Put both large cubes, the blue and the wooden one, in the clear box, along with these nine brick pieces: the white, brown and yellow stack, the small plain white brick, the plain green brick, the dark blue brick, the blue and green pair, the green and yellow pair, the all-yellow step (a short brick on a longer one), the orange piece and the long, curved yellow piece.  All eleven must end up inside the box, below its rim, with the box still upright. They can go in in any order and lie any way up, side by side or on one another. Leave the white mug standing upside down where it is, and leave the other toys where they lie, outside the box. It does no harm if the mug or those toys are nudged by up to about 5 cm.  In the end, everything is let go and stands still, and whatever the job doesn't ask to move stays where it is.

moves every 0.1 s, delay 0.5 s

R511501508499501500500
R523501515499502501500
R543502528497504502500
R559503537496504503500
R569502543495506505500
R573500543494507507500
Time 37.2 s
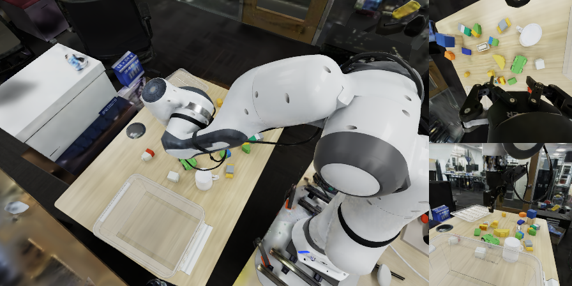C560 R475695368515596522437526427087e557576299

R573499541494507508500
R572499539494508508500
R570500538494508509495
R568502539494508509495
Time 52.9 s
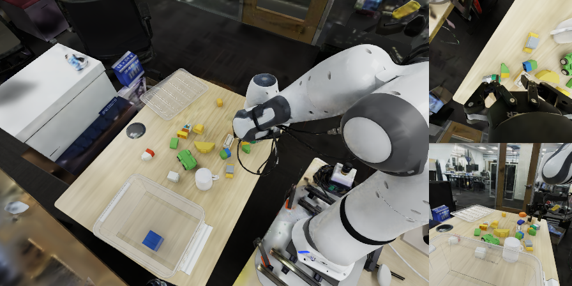C560 R535719378498600499401498487063e573572302

R503502510
R503503510
R502503508
R501504505
R499503502
R499502500
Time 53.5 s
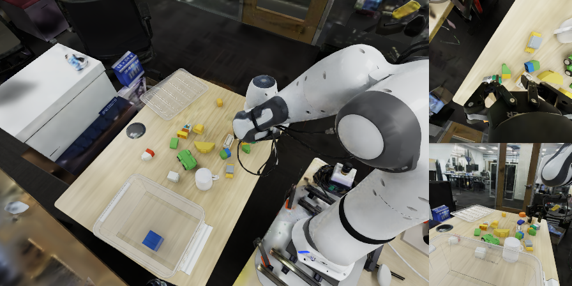C560 R535720378498600499401498487063e572573304

hold
R499499498
R499498497
R499498498
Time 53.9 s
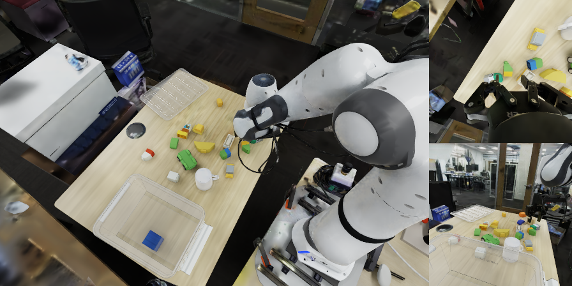C560 R536721381500600500401500487063e571573305

R500498498
R500498498
R501498498
R501498498
R499513499
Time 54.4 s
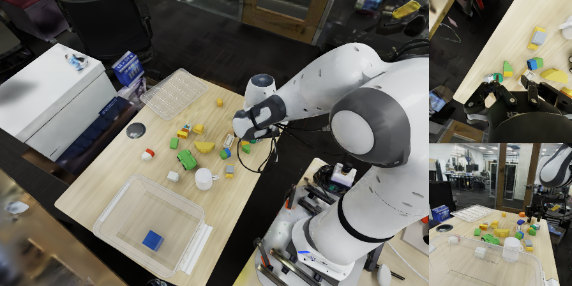C560 R536721381500600500401500487063e570574306

R496529500
R497541499
R497549500
R498544502
R498536504
R500523503
R502513500
R502507500
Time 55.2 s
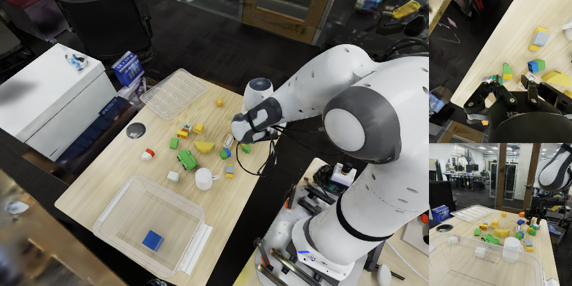C560 R535727380501600499401501487063e568576309

R502504501
R502503501
R502503501
R502503501
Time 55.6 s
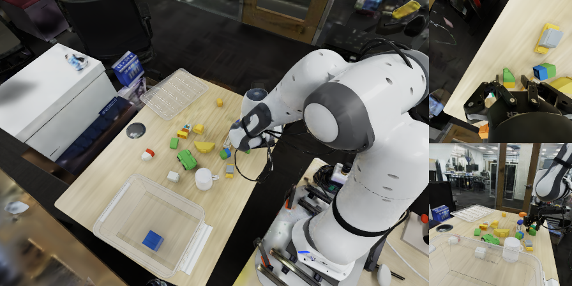C560 R536736378502600498401501488063e563580315

R502503501
R502504500
R502503499
R501503499
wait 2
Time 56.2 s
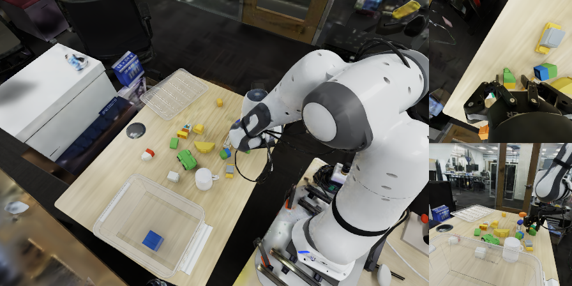C560 R536736379501600499401501488063e563580316

hold
hold
hold
R499499500500501499460
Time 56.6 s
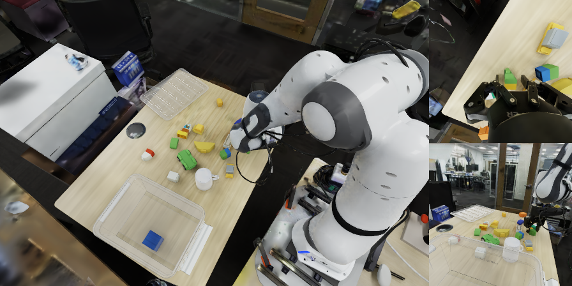C560 R536737378500600500401500487063e563580316

R499499500500501499460
R499499500500501499460
R499499500500501499460
R499499500500501499460
R499499500500501499467
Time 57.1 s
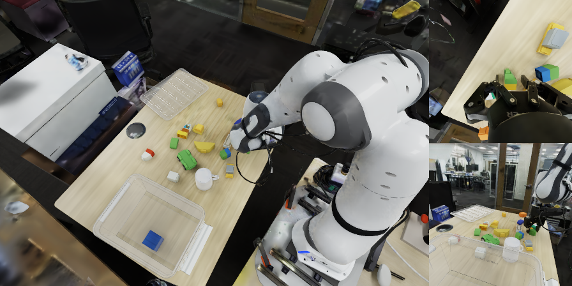C560 R536738378500600500401500487062e563580316

R500499500500500499467
R500499501500500499467
hold
hold
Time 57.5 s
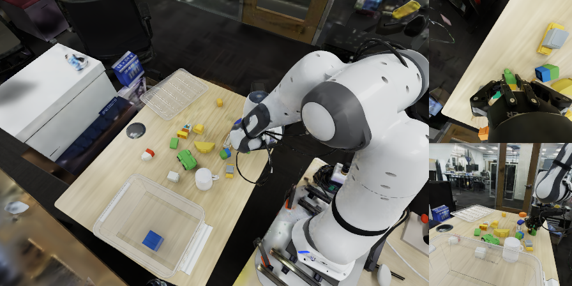C560 R536738378500600500401500487032e563580316

hold
hold
R495487493
R491474485
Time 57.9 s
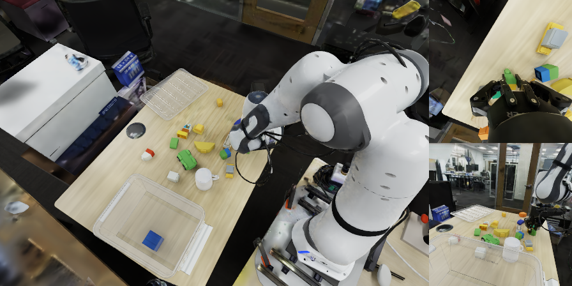C560 R536737378500600500401500488032e562580316

R474458473499497501490
R460444463500494502490
R449439454500491502490
R445439447500489503490
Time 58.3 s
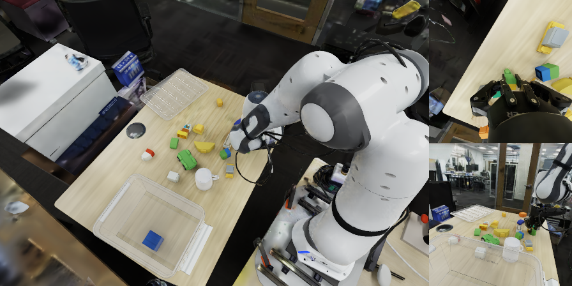C560 R536737379501600500401501488032e563580315

R444444444499487503490
R444449444499486503490
R445454446499484502490
R443456449499483502490
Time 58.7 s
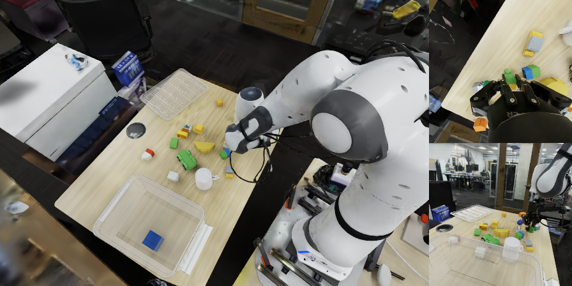C560 R527728374501600500401501484032e565576308

R439459451499482502490
R436461452498481502490
R434464451497481502490
R432466450497481502490
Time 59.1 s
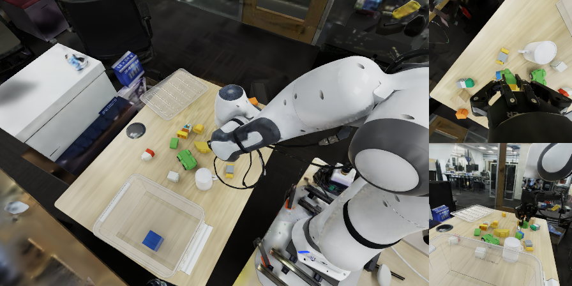C560 R507712359498600500404498471032e570571295

R430471449496480503490
R427475448495479503490
R425485448495479502490
R422492448494479501490
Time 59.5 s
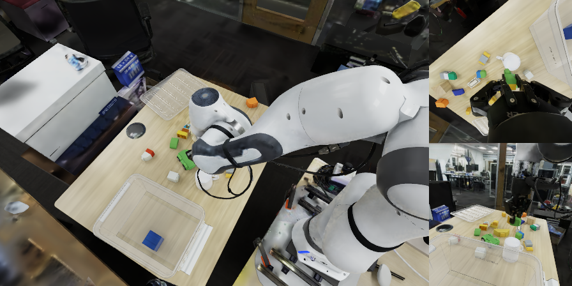C560 R488700345497600500412497453032e572570288

R418506449494479501490
R414517451494480501490
R417540458494481500490
R422559464495481500490
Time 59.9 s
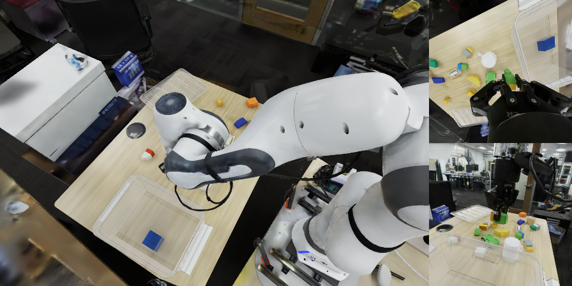C560 R468689330495600499423495437032e569570287

R439578474496483499490
R452589482496484501490
R466590488497487502490
R475586491497490502490
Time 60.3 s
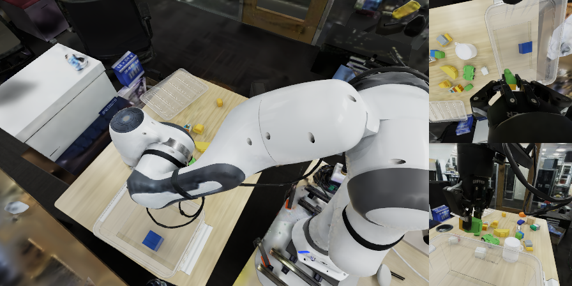C560 R446688314493600495436492424032e557575289

R481568493498494503490
R483552494498496503490
R485535496499497503490
R487524497499497503490
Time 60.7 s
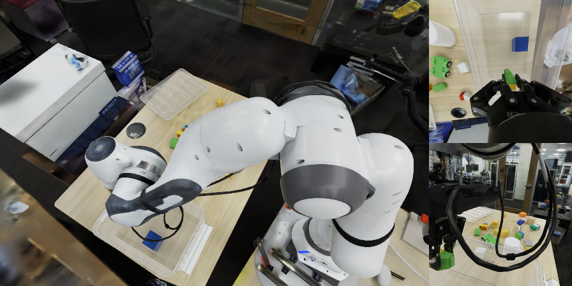C560 R432709306497600492447491415032e538586295

R493513497499497503490
R499507497499497503490
R500503498499497503514
R499502498500498503512
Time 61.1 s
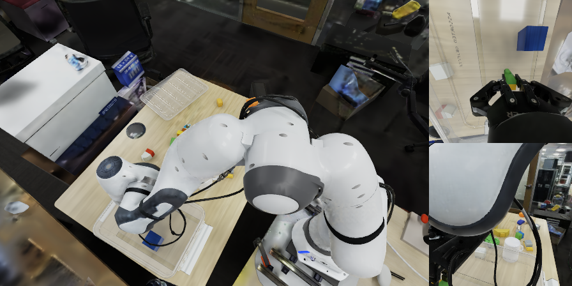C560 R429730304498599490451490413032e527597299

R500502498499498503512
R500502498499498503507
R500502498499498503500
R500502498499498503500
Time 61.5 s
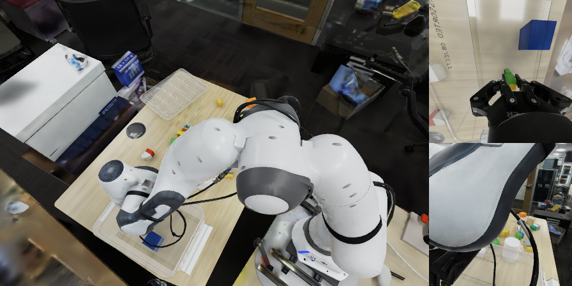C560 R428734303498599490452490413032e525600300

R501502498
R502501498
R501500498
R501499499
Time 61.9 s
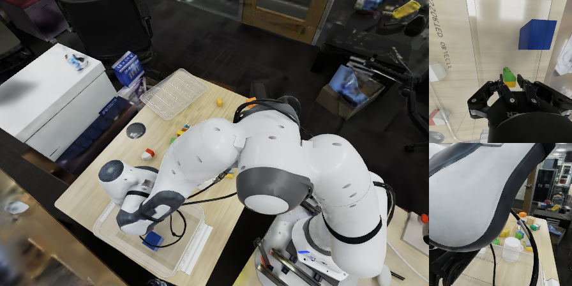C560 R428734303497599490452490413044e525600300

R500498499
R500498499
R500498499
R500498498
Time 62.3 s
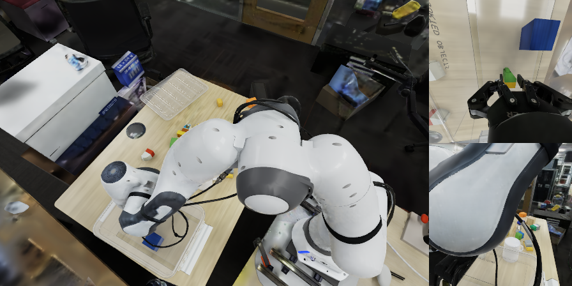C560 R428735303495599490454489412044e525600300

R501498499
hold
hold
hold
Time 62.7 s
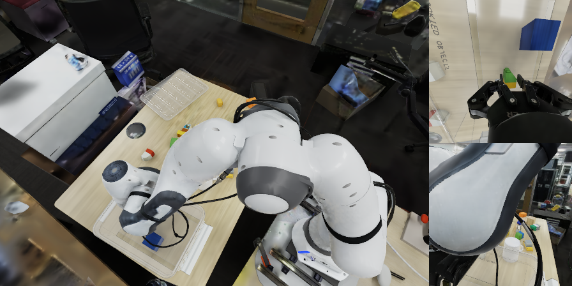C560 R428735303495599489454488412044e525600300

hold
hold
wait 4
R504485501
R508470501
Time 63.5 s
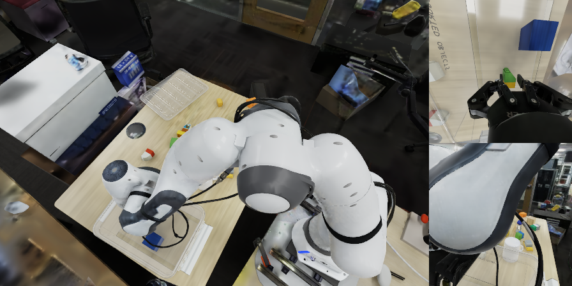C560 R428735303495599489453488412044e526599300

R510445504
R512425506501501499500
R516413510501502498514
R520409512501503498514
R533417521501505497527
R543427530501505497518
R556448541501506497524
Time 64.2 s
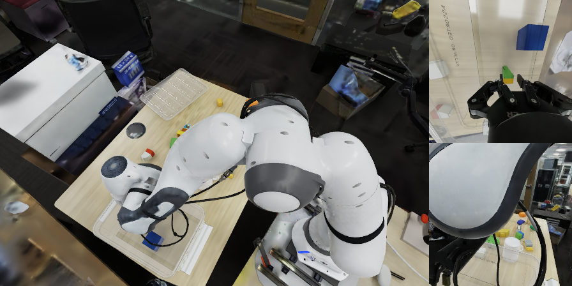C560 R428727304493599489453487413044e530595299

R564464549502506498517
R570480554502507498508
R572490555502507498500
R571497555501508497500
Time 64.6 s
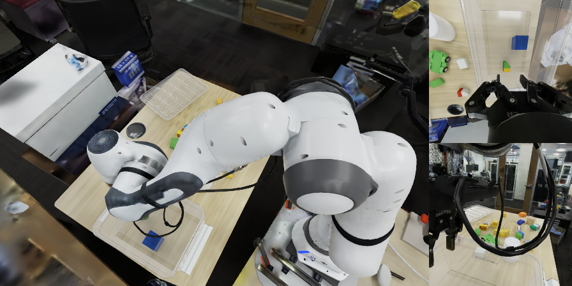C560 R432700309493599490450488414062e543583295

R568501555501508498500
R564504556501508499500
R560507557502508499500
R557509559502508500500
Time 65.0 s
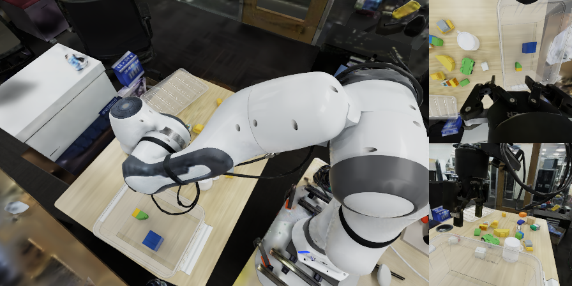C560 R450688324494600492444490418082e557575292

R554512561503508500500
R553514563503508500500
R553515564503508500500
R555516565504508499500
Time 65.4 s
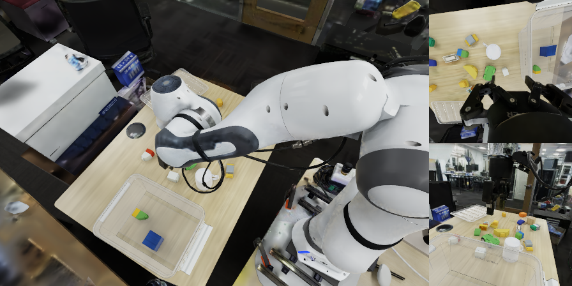C560 R472689342497600493436493423082e566571291

R556518565504507499500
R557521565504507498500
R558524566504506497500
R559527567504506497500
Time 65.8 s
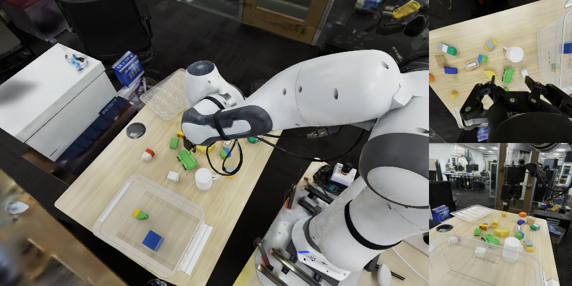C560 R491693360497600494429494430082e570571293

R559528569503505497500
R558530570503505497500
R557530572503505497500
R554532573503504497500
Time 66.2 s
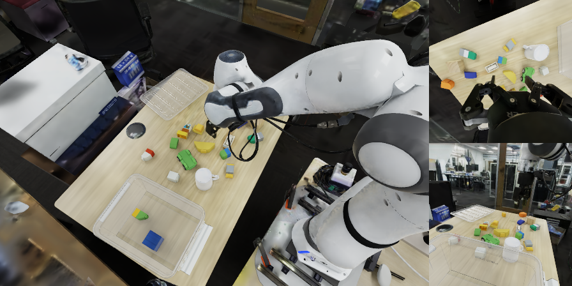C560 R510698377496600496422494437082e573571297

R552534573502504497500
R542535564502503498500
R532535556502502498500
R517526537
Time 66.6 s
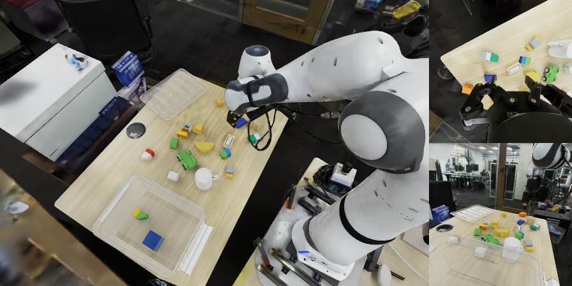C560 R531705393498600498418497443082e572573304

R506517521
R498508514
R496503513
R495501513
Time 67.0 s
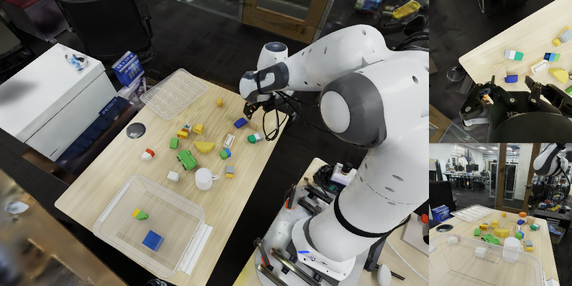C560 R548713408499600499415498447082e571577315

R495502513
R495502513
R495502513
R496502511
